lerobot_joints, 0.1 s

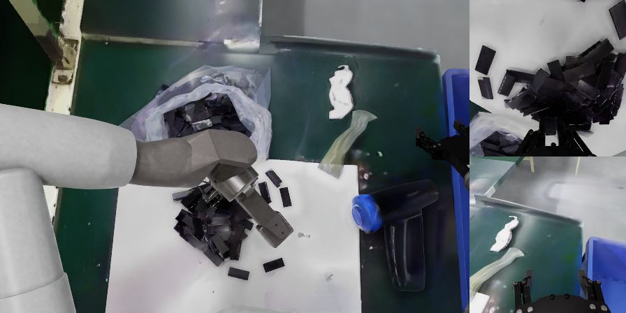R joints -8 21 22 -116 -3 53 43, 466 -341 107, 78 21 -59, 25 -97 -2, 70. L joints -109 15 131 -107 -30 31 -47, 344 68 36, 7 6 -100, -72 69 0, 16. Camera 104 36 1051, 30 1 -96, 4 -100 0
{"right_j1.pos": -7.7, "right_j2.pos": 20.6, "right_j3.pos": 22.4, "right_j4.pos": -115.7, "right_j5.pos": -3.0, "right_j6.pos": 52.7, "right_j7.pos": 42.5, "right_grip.pos": 100, "left_j1.pos": -108.8, "left_j2.pos": 15.0, "left_j3.pos": 131.3, "left_j4.pos": -107.0, "left_j5.pos": -30.3, "left_j6.pos": 31.5, "left_j7.pos": -46.5, "left_grip.pos": 23}

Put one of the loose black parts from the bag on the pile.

{"right_j1.pos": -7.7, "right_j2.pos": 20.6, "right_j3.pos": 22.4, "right_j4.pos": -115.7, "right_j5.pos": -3.0, "right_j6.pos": 52.7, "right_j7.pos": 42.5, "right_grip.pos": 100, "left_j1.pos": -107.9, "left_j2.pos": 14.4, "left_j3.pos": 132.0, "left_j4.pos": -106.4, "left_j5.pos": -29.4, "left_j6.pos": 30.3, "left_j7.pos": -46.3, "left_grip.pos": 13}
